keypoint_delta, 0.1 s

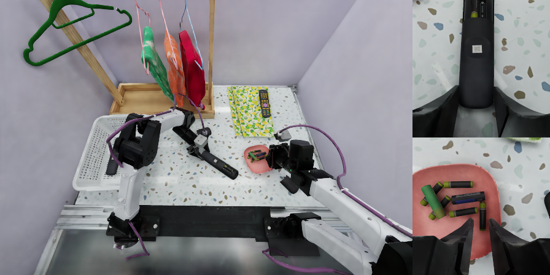R 299 655 249, -12 71 70, 99 0 17, 20. L -1 684 274, 74 44 -52, -56 -2 -83, 46. Camera 703, 0 88 47, 100 0 0

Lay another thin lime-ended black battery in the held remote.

R501506500508509493499509490 L500500500526501538474499462
